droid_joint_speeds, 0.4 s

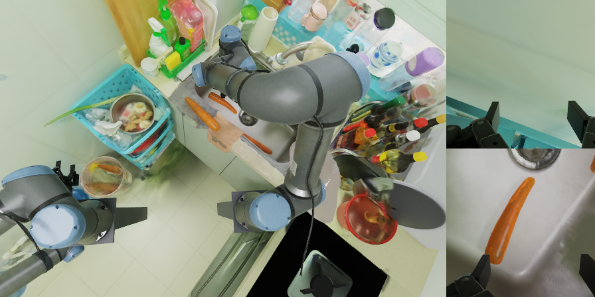R joints -69 -124 -102 -54 91 116, 568 -223 806, -18 -4 -98, -98 12 17, 88. L joints 39 -179 -137 -34 36 60, 264 531 624, 99 6 -11, 8 35 93, 71. Camera 34 -57 1748, 25 -15 -96, -6 -99 14

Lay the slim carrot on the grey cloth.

[-0.17, -0.47, 0.16, 0.40, 0.26, 0.68, 0.00, 0.00, 0.00, 0.00, 0.00, 0.00, 0.00, 0.20]
